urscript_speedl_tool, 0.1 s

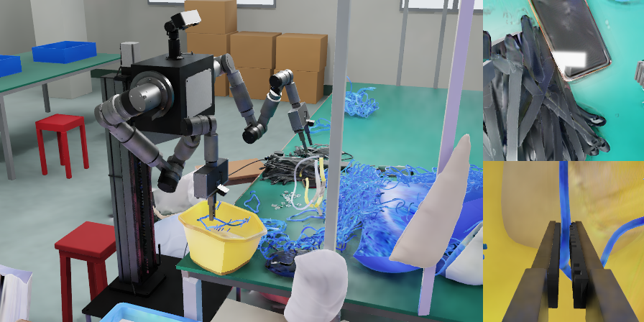R -94 749 1538, 0 100 0, -39 0 -92, 6. L 281 705 2118, 31 95 -10, -31 0 -95, 92. Camera 869, 0 34 94, 100 0 0

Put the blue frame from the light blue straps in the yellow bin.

speedl(in_tool([-0.004, 0.004, 0.063, 0.00, -0.04, 0.01]), a=5) # right
rq_move(255) # right
speedl(in_tool([0.000, 0.000, 0.000, 0.00, 0.00, 0.00]), a=5) # left
rq_move(0) # left
